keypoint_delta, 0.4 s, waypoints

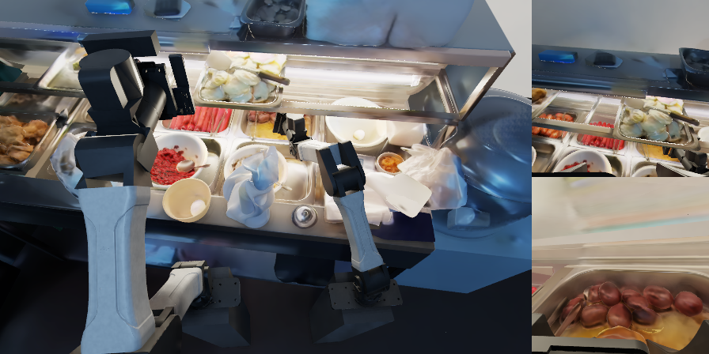R 47 846 821, -20 23 95, 96 22 15, 53. L -197 370 441, -4 21 98, 100 -2 4, 74. Camera 842, -2 83 55, 100 2 0

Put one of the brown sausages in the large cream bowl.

R523463492523466510505452505 L500500500500500500500500500
